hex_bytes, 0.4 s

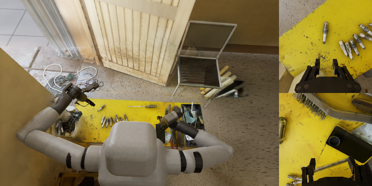R 189 1165 318, -7 99 14, 46 15 -87, 71. L -338 1110 454, 17 98 10, 77 -6 -63, 29. Camera 1284, 2 90 44, 100 -2 0

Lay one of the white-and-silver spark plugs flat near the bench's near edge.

8037ED7798527E480701B82B7FB9F48477048AD95B
